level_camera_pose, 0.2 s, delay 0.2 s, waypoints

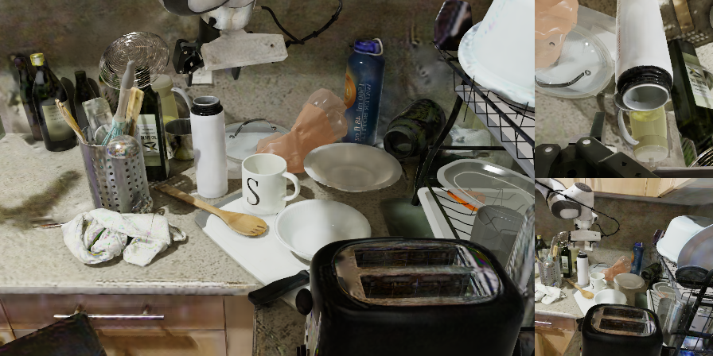R -106 308 868, -21 85 47, -91 0 -41, 88. Camera 589, 0 52 85, 100 0 0
R473577467479585547409500459088

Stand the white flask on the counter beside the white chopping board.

done
